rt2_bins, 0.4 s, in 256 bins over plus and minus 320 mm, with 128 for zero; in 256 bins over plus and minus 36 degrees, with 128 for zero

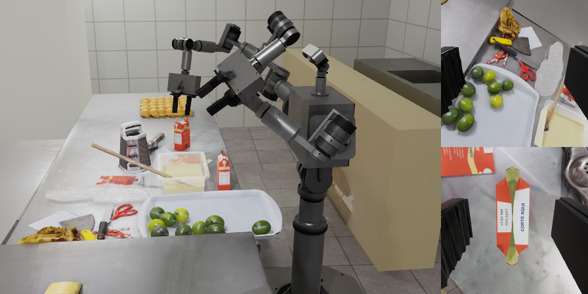R 467 -329 179, 14 21 -97, 82 -58 -1, 56. L 409 428 420, 80 1 -60, 30 -87 39, 72. Camera 514 1774 774, -10 -93 -34, -99 11 0

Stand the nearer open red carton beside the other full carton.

0 128 129 120 128 128 127 57 128 128 128 128 128 128 0
